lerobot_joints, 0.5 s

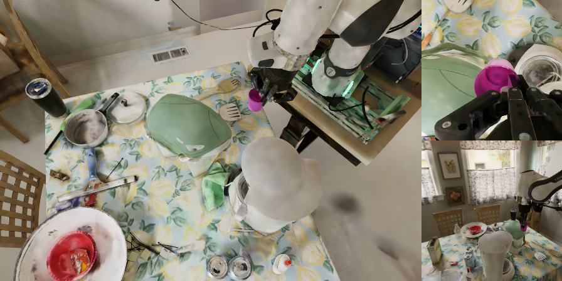R joints 10 -25 -9 -149 -12 127 -3, 411 -12 360, 6 -8 -99, -22 97 -9, 5. Camera 808 215 962, -30 -34 -89, -76 65 1
{"j1.pos": 10.4, "j2.pos": -25.0, "j3.pos": -9.3, "j4.pos": -148.5, "j5.pos": -12.1, "j6.pos": 127.1, "j7.pos": -2.9, "grip.pos": 5}

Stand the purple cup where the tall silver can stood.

{"j1.pos": 9.3, "j2.pos": -13.5, "j3.pos": -10.3, "j4.pos": -153.8, "j5.pos": -13.4, "j6.pos": 143.8, "j7.pos": -1.2, "grip.pos": 0}
